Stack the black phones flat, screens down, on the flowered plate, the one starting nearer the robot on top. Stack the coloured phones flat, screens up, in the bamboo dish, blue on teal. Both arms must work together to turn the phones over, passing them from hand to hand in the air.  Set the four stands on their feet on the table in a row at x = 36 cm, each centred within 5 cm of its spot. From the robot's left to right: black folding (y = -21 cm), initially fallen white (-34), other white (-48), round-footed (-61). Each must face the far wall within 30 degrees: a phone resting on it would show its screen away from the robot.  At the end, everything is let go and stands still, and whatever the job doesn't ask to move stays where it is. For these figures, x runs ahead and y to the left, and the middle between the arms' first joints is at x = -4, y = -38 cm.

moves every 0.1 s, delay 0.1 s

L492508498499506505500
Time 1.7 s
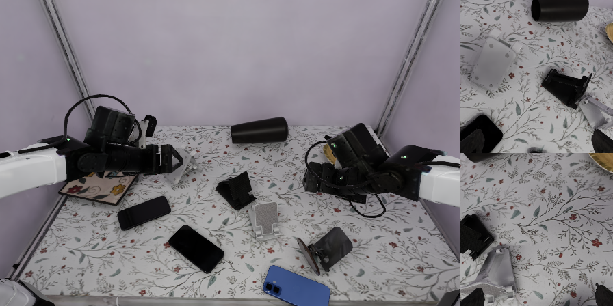C540 R553624368485576563596526492095 L454618384547564561588465469095

L483515496497512510500
L475521494496518515500
L473525490494522517500
L476524487494526517500
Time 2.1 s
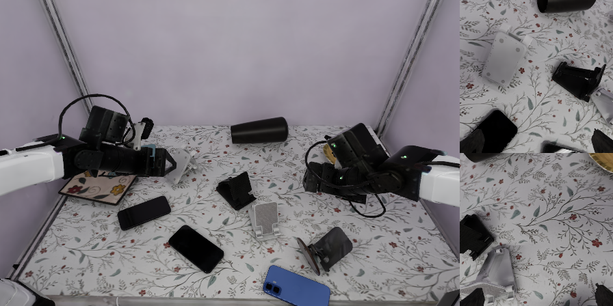C540 R553624368485576563596526492095 L446623385544571555589473463095

L479520486495528517500
L480516488496529516500
L480514490497529516500
L481516490496529515500
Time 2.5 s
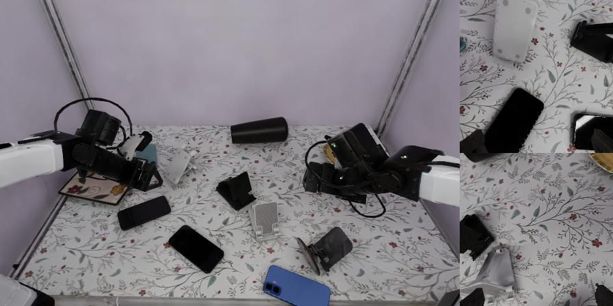C540 R553624368485576563596526492095 L439631382541581542584484448095

L481518490496528515500
L483521491495528515500
L485522492496528515500
L489524495496527515500
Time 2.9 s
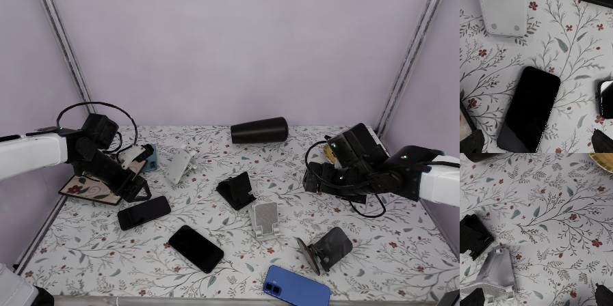C540 R553624368485576563596526492095 L432640379535590525570493429095

L490524497497525515500
L493516499498520512500
L496512501500515509500
L499508503501511506500
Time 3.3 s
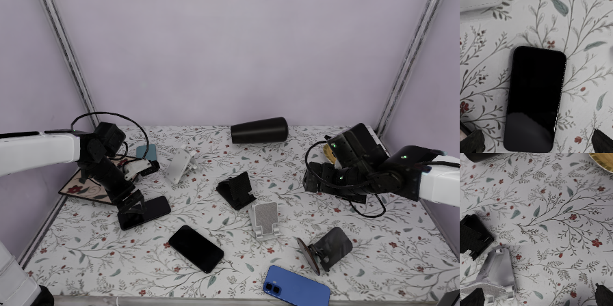C540 R553624368485576563596526492095 L429649378528595516557497418095

L501508504501508504500
L502509504500506503500
L504508504501505502500
L505507504501505502500
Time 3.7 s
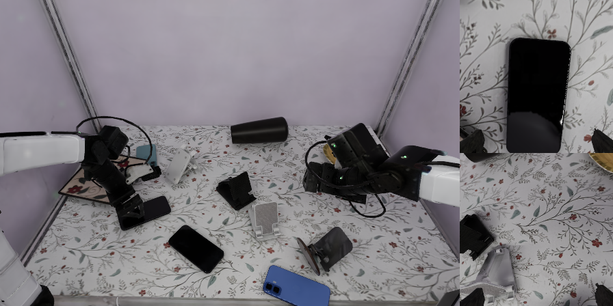C540 R553624368485576563596526492095 L428652378524596513552498415095

L505507503501505502500
L505509502500505502500
L504508501500505501500
L503505501500504501500
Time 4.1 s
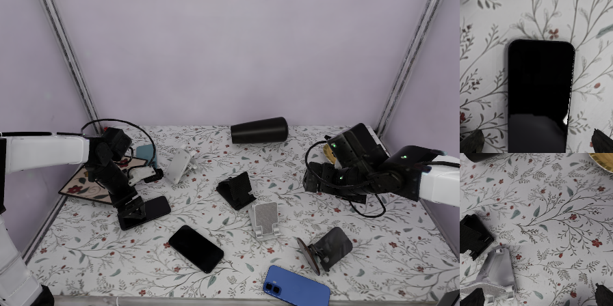C540 R553624368485576563596526492095 L429654379523596513550500413095

L503503500500503500500
L503502499
L503502499
L503502498
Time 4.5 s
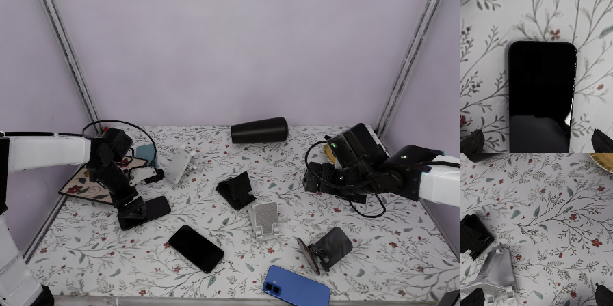C540 R553624368485576563596526492095 L429655379523596513549500413095

L503502498
L503502498
L503501498
L502500499
hold
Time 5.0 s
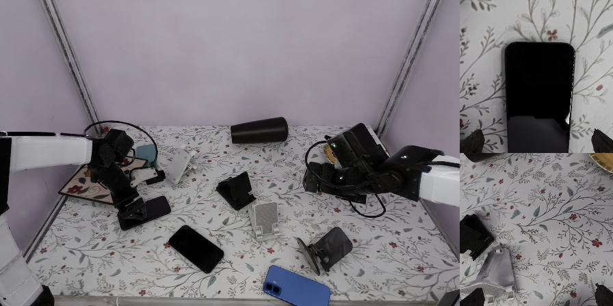C540 R553624368485576563596526492095 L429655379523596513548500412095

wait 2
L501507500
L502513500
L503518500
L503518500
L503515501
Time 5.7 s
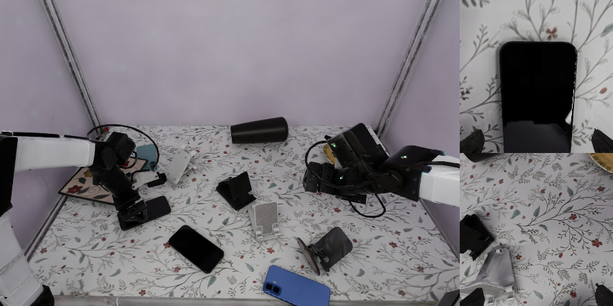C540 R553624368485576563596526492095 L430659379523597511547499412095

L502511503
L502510503
L502511502
L502511501
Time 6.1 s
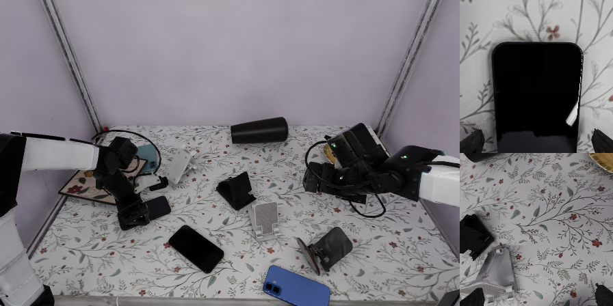C540 R553624368485576563596526492095 L430663379523597512547500412095

L502509500
L501506500
L501503500
L500502500
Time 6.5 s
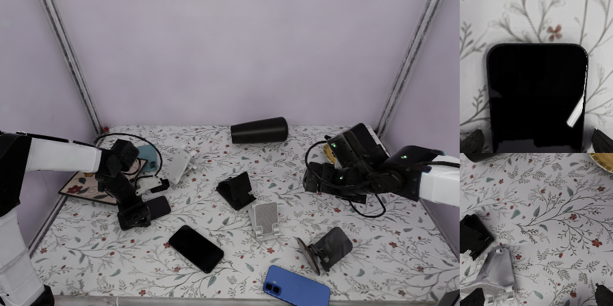C540 R553624368485576563596526492095 L431664379523596512546500411095

L500502499
L500502499
L500502499
L500502499
L500502498
R489494503495499506500 L500502498499499500460
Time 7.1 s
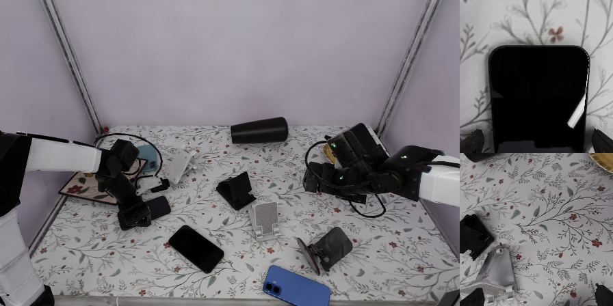C540 R553624368485576563596526492095 L431664380523596513546500411095

R478488505489499511500 L500502498499499500460
R468482508485498516500 L499502497499500501460
R462473511483499520500 L499502497499500501460
R461472507482498522500 L499502497499500501460
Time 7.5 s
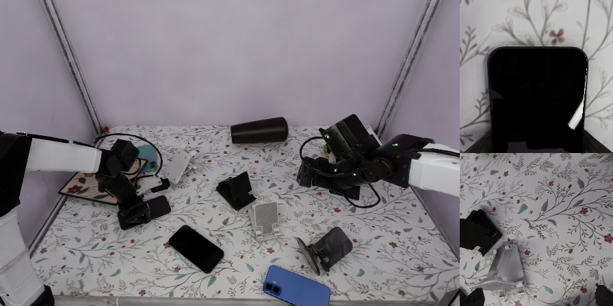C540 R546622371476581554594534490095 L431664380524596513547501412072

R461474504480498523500 L499502497499500501460
R461476502479498523500 L499493497
R460476502479498522500 L499484497
R462476501480498521500 L503469497504499501490
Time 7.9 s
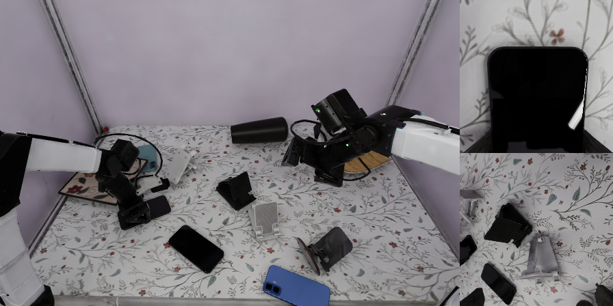C540 R536616374460583539586549484095 L431664380524596513547501412072

R464476501481498521500 L507455499510499501490
R471478499483499518500 L509449501514499501490
R473478499484499517500 L516442506520498500490
R473477500485498517500 L519445507521497500490
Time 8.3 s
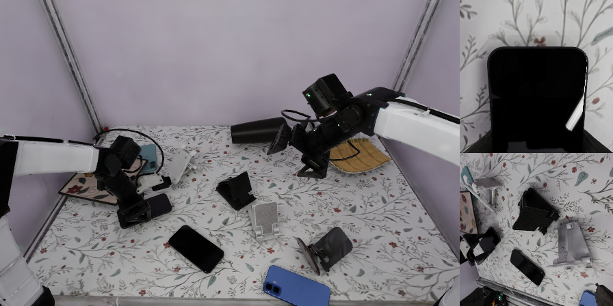C540 R527612376447581526578558476095 L434655378523595519546507411072

R473477500485498516500 L521451506520497501490
R473477501485498517500 L525452508522496501490
R472476501485498517500 L527450511524495500490
R473477500485498516500 L527450513525494499490
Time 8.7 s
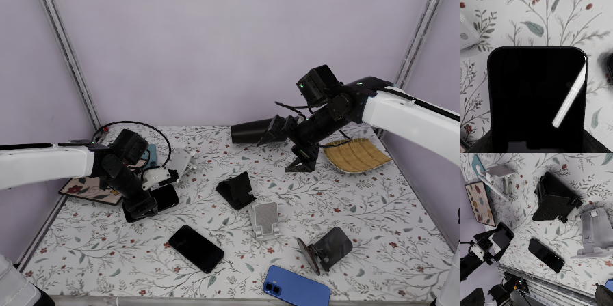C540 R519608378437576516570565470095 L442646375521593531544520413072

R473475501485498517500 L530448515527494498490
R473475501484498517500 L531446517528493497490
R474475501485498517500 L531446518528493497490
R474474501484498517500 L533443519529493496490
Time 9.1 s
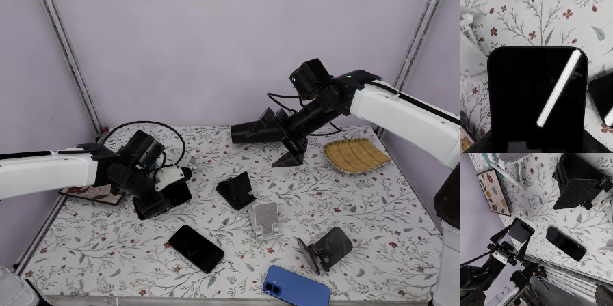C540 R512604380427568507562569462095 L452640373519587545543534416072

R473474500484498517500 L535438521531493495490
R475474500485498517500 L536434523531493494490
R482478498488498513500 L527438524527493492490
R488482497492498510500 L529436525528492491490
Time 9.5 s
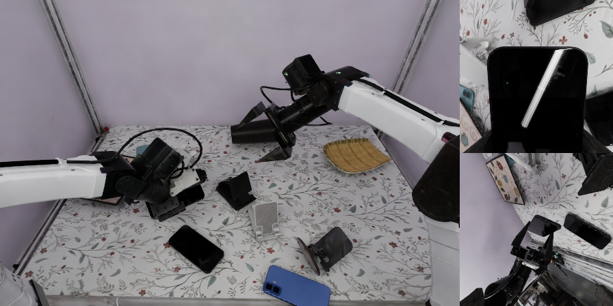C540 R506601381420560499554570453095 L462634372518579559541548423072

R492482498496498508500 L531437524528492492490
R495484498498498506500 L536436521529493493490
R495484498499498506500 L543431519530494492490
R496486499500498505500 L541430520531492492490
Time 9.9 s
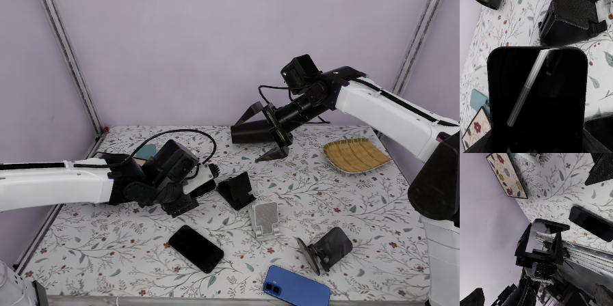C540 R505600381419558497552570451095 L469628373517571569541558430072

R497490499499499504500 L536430520530491491490
R498494500 L524438519525491491490
R498498500 L512446518519492491490
R498501501 L503453518515492491490
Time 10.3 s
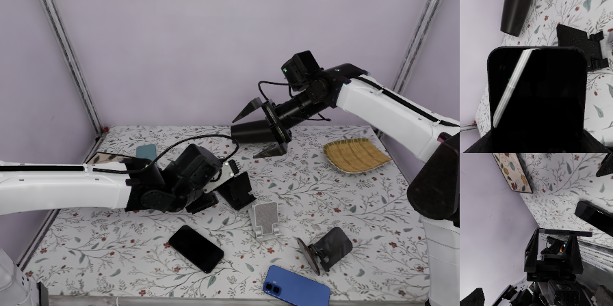C540 R503597380416555495550572451095 L479621373517558580541569441072

R498501501 L502456517513493491490
R497502501 L503457516512494491490
R495503501 L504458515512495491490
R493505501 L503461514511495492490
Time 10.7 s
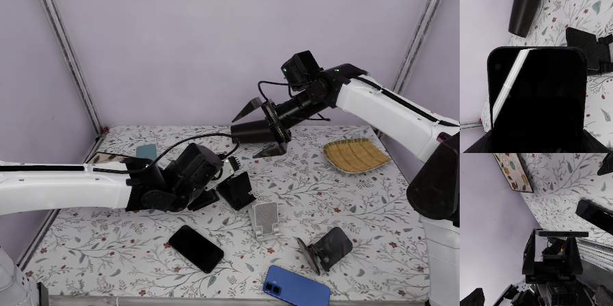C540 R503597380416554495549572451095 L480617375516554583544571445072

R490507500 L501471509508496494490
R486511500 L499483504505498497490
R482514499 L498493501
R476518497 L498497499
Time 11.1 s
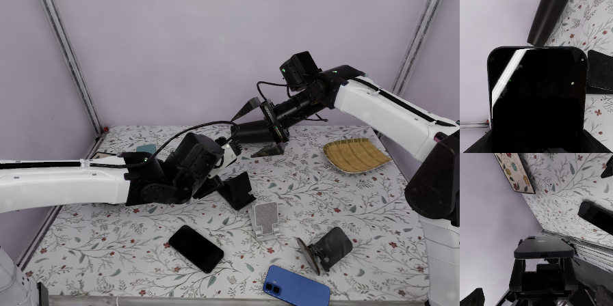C540 R501597381415553496548573451095 L481610378516546587550572452072

R474522497 L498499498
R476524498 L498499498
R480525500501502497500 L498500498
R485524502501502496500 L499501498
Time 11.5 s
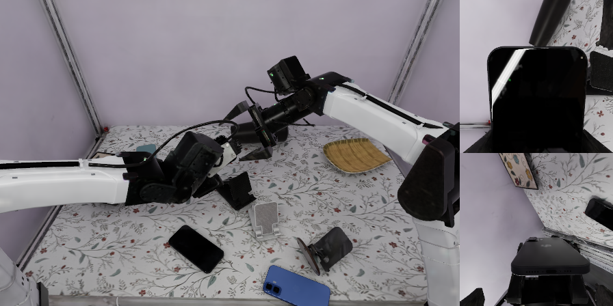C540 R494600380415552494548573452095 L481609378516546588551572453072

R488521502501503496500 L499504498
R490520502501503496500 L499506499
R490518501501502496500 L499506499
R490517500502502497500 L499506499
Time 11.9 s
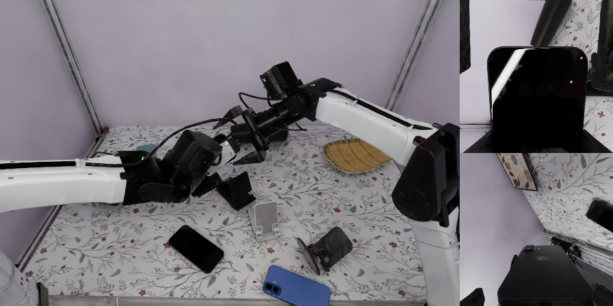C540 R491602380414552494547573451095 L480608378517545588551572453072

R490520501501502496500 L500506499
R492518501501502496500 L500506499
R494516501501502496500 L500506499
R496514501501502496500 L500505499
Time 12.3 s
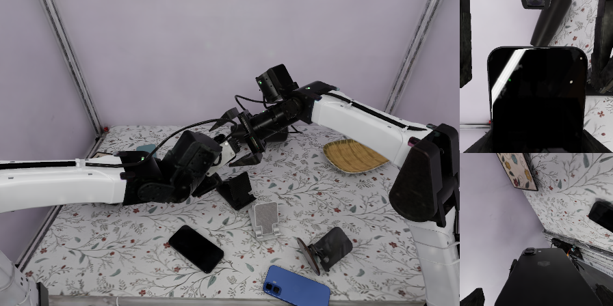C540 R489604380415552494548573451095 L480609377516545588551572453072

R497511501502502497500 L500504499
R498510500502502497500 L501502500
R498510500502502497500
R498510499502502497500
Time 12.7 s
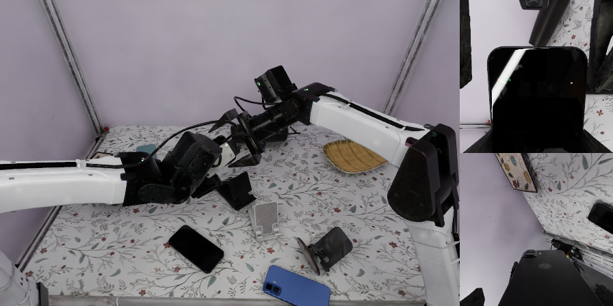C540 R488605381415552495548573451095 L480609377517546587550572452072

R500507499501501497500
R501502500
R502497501
R502497500
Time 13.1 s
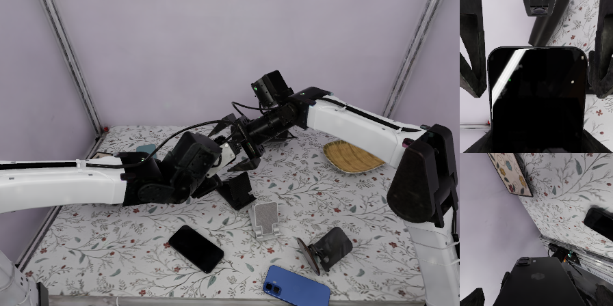C540 R488608380417555496549572451095 L480609377517546587550572452072

R501496500
R501496499
R501496499
R501496499
R501496499
R501496500
R500496500
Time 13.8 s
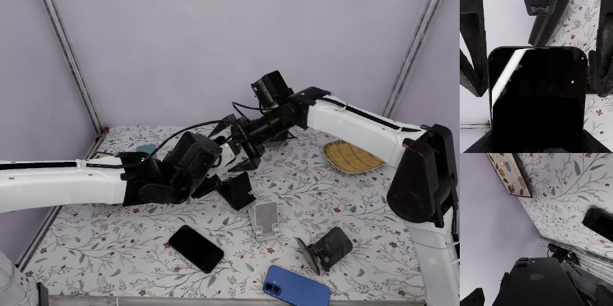C540 R488608380417555496550571450095 L480610377517546587550572452072

R500495500
R499495500
R500496500
R500498499
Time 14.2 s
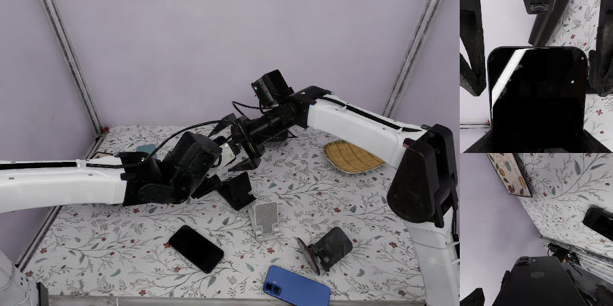C540 R488607380417555496550571451095 L480610377517546587550572452072

hold
hold
R500499499500500501460
R500499499500500501460
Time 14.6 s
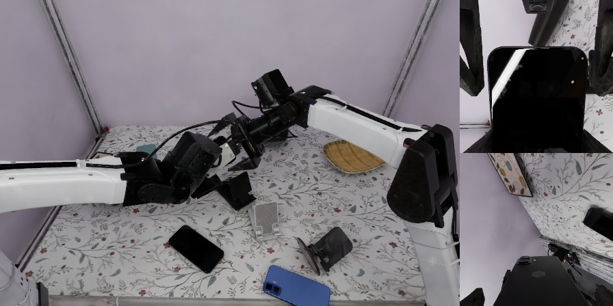C540 R488607380417555496550572451082 L480610377517546587550572452072

R500499499500500501460
R500499499500500501460
R500500499500500501460
R500500499500500501460
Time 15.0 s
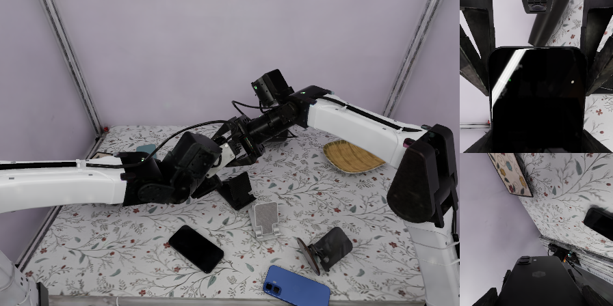C540 R488607380417555496550572451072 L480610377517546587550572452072

L500499500500500500524
L500499500500500500524
L500499500500500500523
R500496500
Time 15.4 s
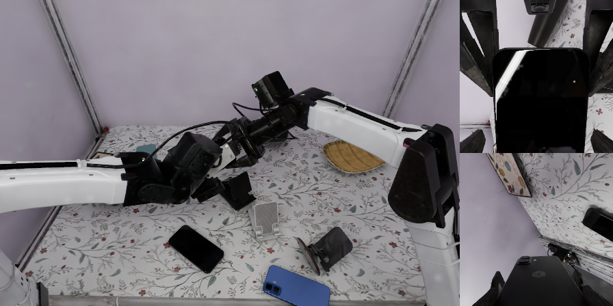C540 R488609380417555496550571450072 L480610377517547587549572452094

R499494500
R499494501
R499494500
R501497506503499501490 L498496491
R501500512505498502490 L497491482
R501501513512494504490 L495488477494503497500
R500501513518491506490 L493484475489507493500
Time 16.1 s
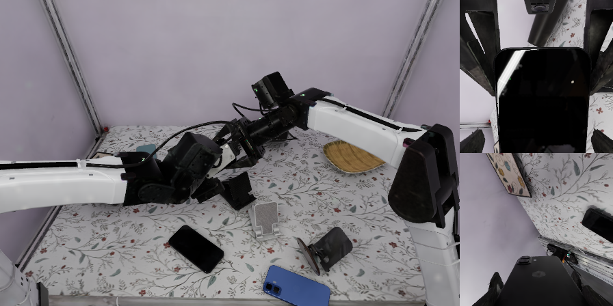C540 R489608380417555496550572452072 L480610376516547587548573451094

R499501513523489507490 L491479478483510488500
R498504510525487508490 L490481482479513486500
R498503507526486508490 L489487488476514486500
R497497506528485509490 L489495491474516488500
